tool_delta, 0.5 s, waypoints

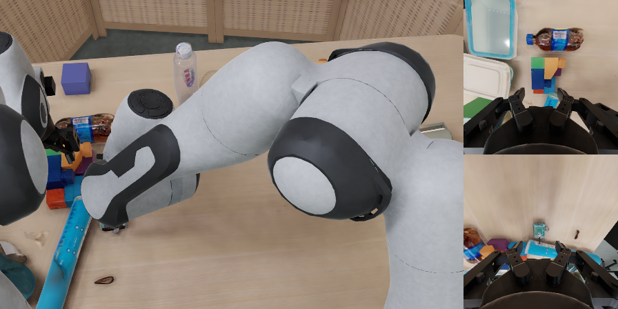R -237 998 523, -35 94 -4, 12 1 -99, 74. L -359 959 601, 0 100 1, 99 0 14, 73. Camera 1078, 0 84 54, 100 0 0

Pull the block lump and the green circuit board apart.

R503500561500501501481 L496501567500500500499
